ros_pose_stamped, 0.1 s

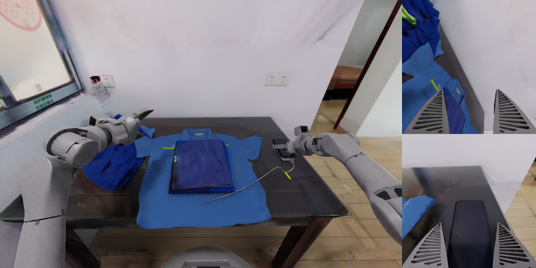R 633 -453 48, 77 -3 -63, -4 -100 0, 113. L 495 259 288, 93 -20 -32, 22 -40 89, 107. Base. Camera -113 26 617, 84 0 -54, 0 -100 0
right_pose: {position: {x: 0.6332, y: -0.4527, z: 0.0476}, orientation: {x: 0.903, y: -0.020, z: 0.429, w: 0.009}}
right_gripper: {position: 0.1130}
left_pose: {position: {x: 0.4952, y: 0.2589, z: 0.2875}, orientation: {x: 0.711, y: 0.391, z: 0.442, w: 0.383}}
left_gripper: {position: 0.1072}
base: {forward: 0.0000, left: 0.0000, turn_left: 0.000}

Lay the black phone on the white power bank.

right_pose: {position: {x: 0.6338, y: -0.4530, z: 0.0540}, orientation: {x: 0.902, y: -0.019, z: 0.431, w: 0.009}}
right_gripper: {position: 0.1143}
left_pose: {position: {x: 0.4952, y: 0.2591, z: 0.2876}, orientation: {x: 0.711, y: 0.391, z: 0.442, w: 0.383}}
left_gripper: {position: 0.1083}
base: {forward: -0.0001, left: 0.0000, turn_left: 0.000}
